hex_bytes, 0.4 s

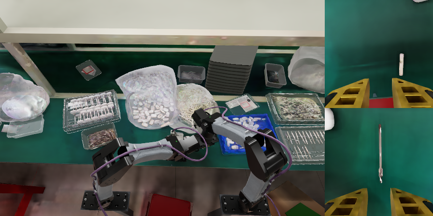R 201 925 376, 1 100 0, 96 0 28, 20. L 54 910 325, 3 94 33, 99 1 -11, 20. Camera 965, -1 84 54, 100 1 0

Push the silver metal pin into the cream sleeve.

8128108958008017E4C8980C8058027FB8107F9CAB
